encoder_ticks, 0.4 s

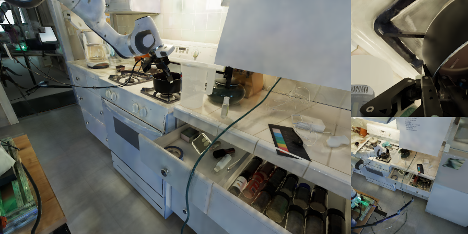R joints -17 34 12 -93 -25 150 45, 782 -107 272, 40 -16 -90, 53 84 9, 6. Camera 128 -758 565, 64 60 -48, 70 -72 2
1852,2433,2183,988,1763,3758,2559,6

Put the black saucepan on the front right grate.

1850,2430,2185,985,1764,3754,2554,0
